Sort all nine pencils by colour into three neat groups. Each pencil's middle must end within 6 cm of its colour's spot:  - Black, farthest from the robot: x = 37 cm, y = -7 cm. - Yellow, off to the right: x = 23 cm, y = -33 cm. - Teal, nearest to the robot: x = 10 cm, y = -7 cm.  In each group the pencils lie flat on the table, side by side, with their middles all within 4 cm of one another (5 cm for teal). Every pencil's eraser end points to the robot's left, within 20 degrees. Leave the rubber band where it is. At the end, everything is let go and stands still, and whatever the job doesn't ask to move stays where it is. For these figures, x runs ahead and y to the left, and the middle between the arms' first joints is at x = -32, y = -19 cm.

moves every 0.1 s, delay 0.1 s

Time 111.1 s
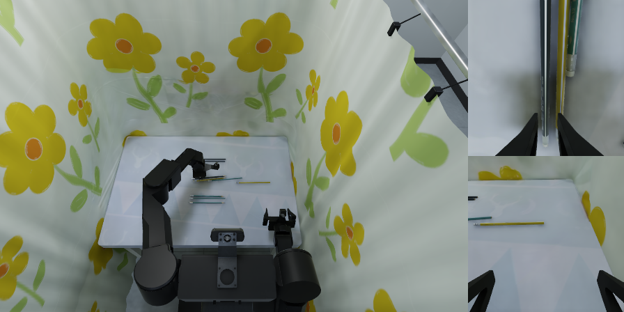C557 R554795363500535594600501499099e559792242 L457816416499600497510497401018e425728365

L500497503
L498498505
L499498504
L501497503
L500497502
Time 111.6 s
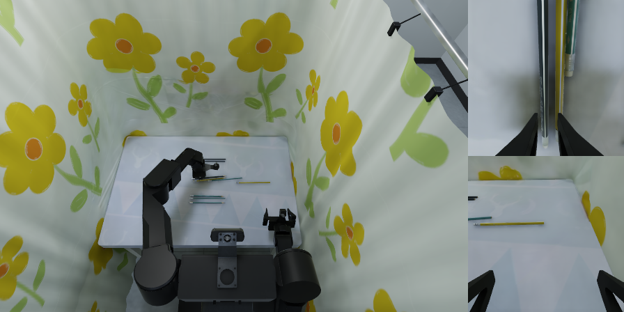C557 R554795363500535594600501499099e559792242 L457817416500600496509496400018e425728365

L500497502
L500497502
L501497502
L501497502
L501497502
L500497502
L500498502
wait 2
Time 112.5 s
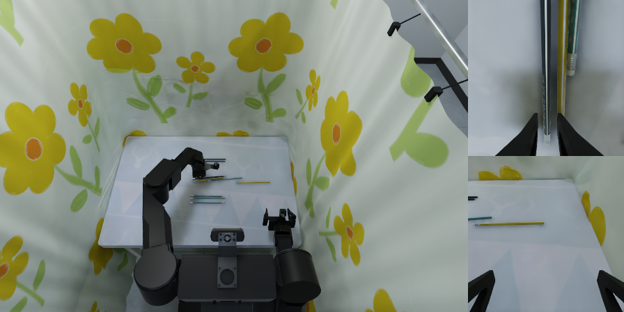C557 R554795363500535594600501499099e559792242 L457816417500600497508497400018e425728365

hold
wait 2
L499504500500499500500
L499508500501498500500
L500510499502498500500
L501512496
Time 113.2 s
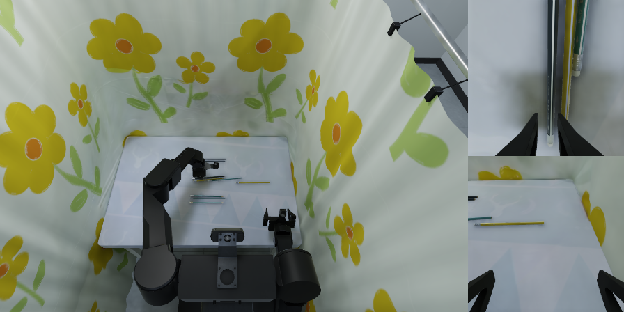C557 R554795363500535594600501499099e559792242 L457816419500600499510499401018e425728365

L500513492
L499515490
L499516489
L499516488
L499513490
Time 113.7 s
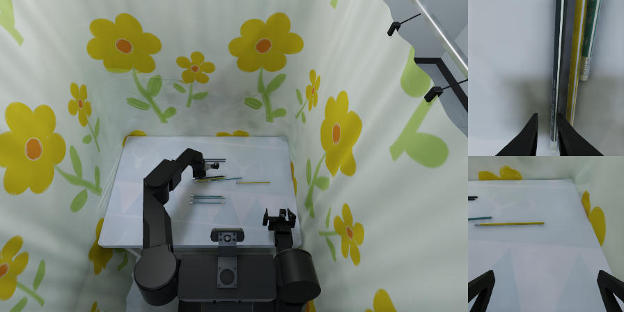C557 R554795363500535594600501499099e559792242 L457818419500600501511501401018e425729365

L500510491
L499509493
L499509495
L498509496
L499508497
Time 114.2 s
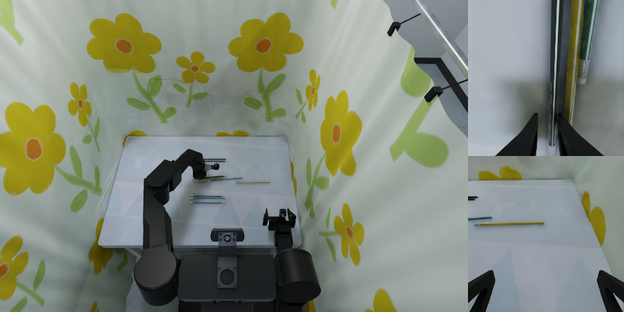C557 R554795363500535594600501499099e559792242 L457819419500600501510501401018e425729365

L500508496
L499507495
L499507495
L500507495
L499507495
L500507495
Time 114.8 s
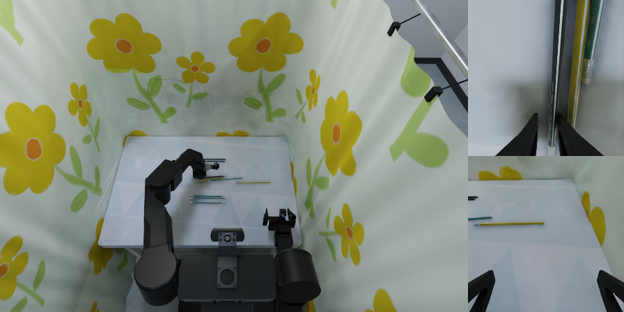C557 R554795363500535594600501499099e559792242 L457819419500600500510500401018e427729365

L500506495
L500505496
L500506495
L501505496
L501506495
L500506495
L500505495
L500506495
L500505496
L500506496
L500502498
L499497501
L500491503
L500484505
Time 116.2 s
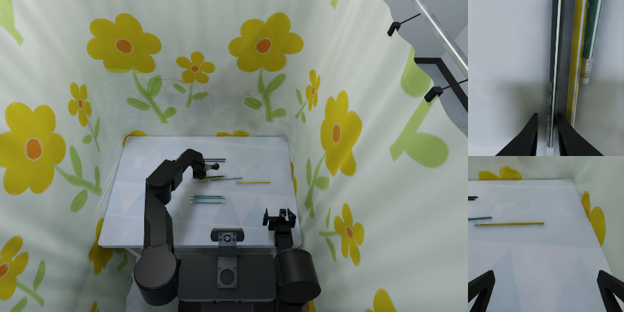C557 R554795363500535594600501499099e559792242 L456820418499600499510499400018e427729365

L501483504
L500481505
L501486502
L500491500500500498500
L501493499
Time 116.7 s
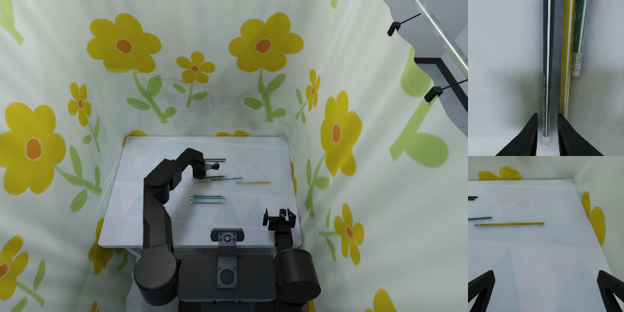C557 R554795363500535594600501499099e559792242 L456817417498600498509498400018e426728365

L501495502
L501498502500500498500
L500498502
L499497503
L499496503
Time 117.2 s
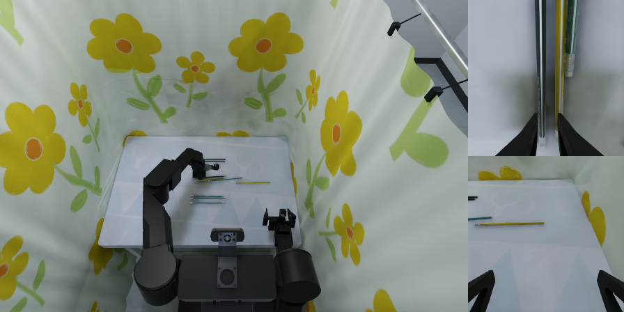C557 R554795363500535594600501499099e559792242 L457817416499600496508497400018e425728365

L499496503
L500496503
L500497502
L500497502
L500498502
L500498501
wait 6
L499499501
hold
hold
hold
L500504501501498500500
L500507502502497500500
L500510499502498500500
L500512496
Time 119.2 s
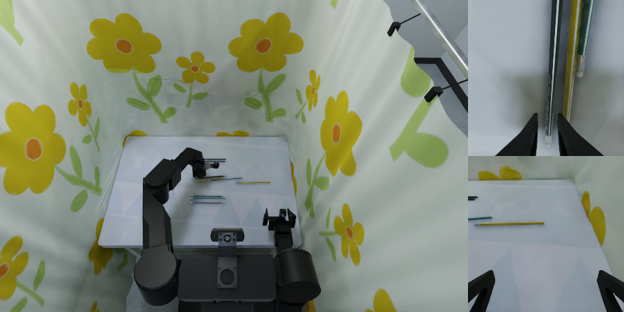C557 R554795363500535594600501499099e559792242 L456816419500600500512500401018e425728365

L501513492
L501516490
L501517489
L501517488
L501514490
